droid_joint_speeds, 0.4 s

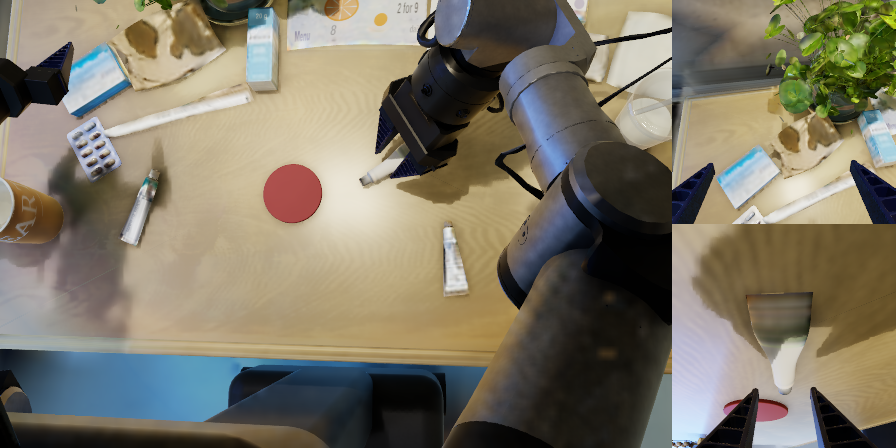R joints -54 -37 52 -44 -96 76 -26, 348 -169 38, -24 40 -89, -86 -51 0, 39. L joints -8 9 8 -138 14 84 93, 436 229 264, 80 -10 -59, -13 -99 -1, 103. Camera 154 -207 846, 13 13 -98, 1 -99 -13

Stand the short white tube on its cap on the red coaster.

[0.01, 0.09, 0.01, 0.12, 0.01, -0.05, -0.06, 0.61, 0.00, 0.00, 0.00, 0.00, 0.00, 0.00, 0.00, 0.00]
